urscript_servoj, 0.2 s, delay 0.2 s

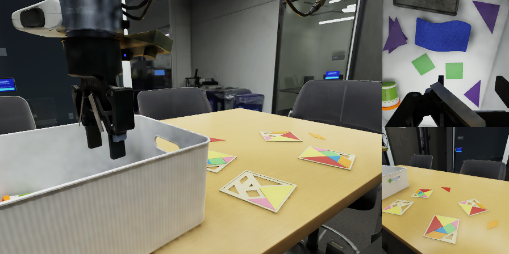R joints 4 29 56 -103 -27 117 -42, 388 500 151, -1 0 -100, -94 -35 1, 70. Camera 26 535 273, 86 -45 -26, -47 -88 -2
servoj([0.0618, 0.5076, 0.9807, -1.7892, -0.4664, 2.0502, -0.7255])
rq_move(52)

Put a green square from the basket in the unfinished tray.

servoj([0.2034, 0.6457, 0.8930, -1.7204, -0.5804, 2.0984, -0.6707])
rq_move(55)
